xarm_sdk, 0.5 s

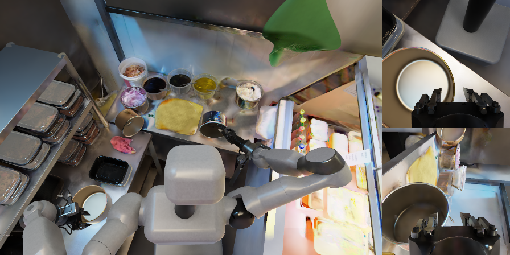R 466 -189 182, 74 62 -24, 11 25 96, 43. L 6 459 124, 7 -19 -98, -94 -34 0, 43. Camera -148 -21 1243, 50 -1 -86, -2 -100 0
right.set_servo_cartesian([466.1, -189.2, 182.3, 104.3, 6.6, 131.7])
right.set_gripper_position(420)
left.set_servo_cartesian([6.0, 458.7, 124.2, 179.9, -11.7, -69.8])
left.set_gripper_position(414)

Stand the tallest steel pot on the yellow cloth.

right.set_servo_cartesian([466.2, -189.2, 182.3, 104.2, 6.6, 131.7])
right.set_gripper_position(427)
left.set_servo_cartesian([6.5, 453.3, 103.5, 179.8, -12.1, -69.8])
left.set_gripper_position(426)
